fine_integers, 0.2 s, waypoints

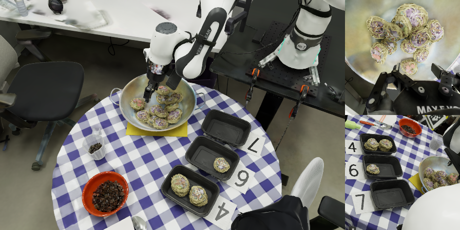R 435 -488 115, 12 -18 -98, 99 12 10, 82. Camera 1042 -60 958, -53 -28 -80, -47 88 0
43458,-48806,11457,19582,21819,-819,8248

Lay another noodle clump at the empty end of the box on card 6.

41842,-48103,11328,21970,20778,337,8265
